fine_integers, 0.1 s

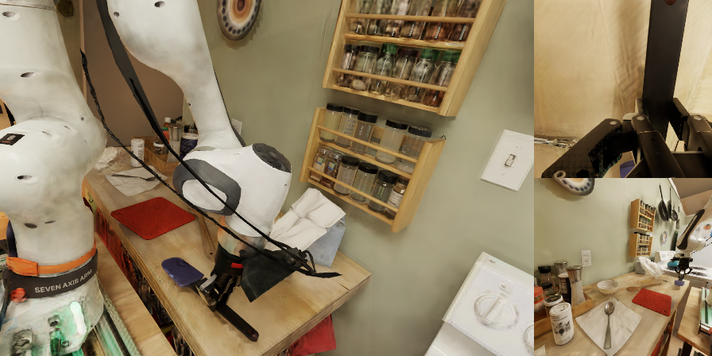R 227 -183 50, -2 15 -99, -100 -8 1, 27. Camera -83 -518 522, 69 62 -37, 71 -68 19
22654,-18343,5035,-22336,20656,1806,2654

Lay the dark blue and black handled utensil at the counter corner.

22291,-18432,5352,-22384,20539,1675,11
